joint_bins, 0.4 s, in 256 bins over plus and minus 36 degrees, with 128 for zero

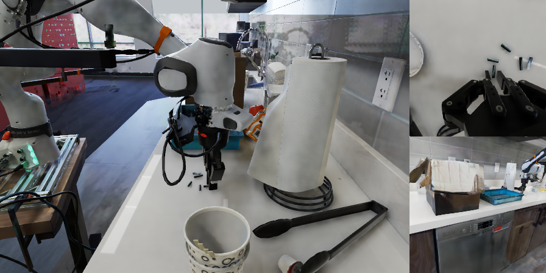R joints -46 38 9 -91 -6 129 -34, 540 -435 13, -1 1 -100, 4 100 1, 21. Camera 383 -968 380, 23 89 -39, 97 -25 0

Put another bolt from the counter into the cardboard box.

127 127 128 127 129 129 128 1
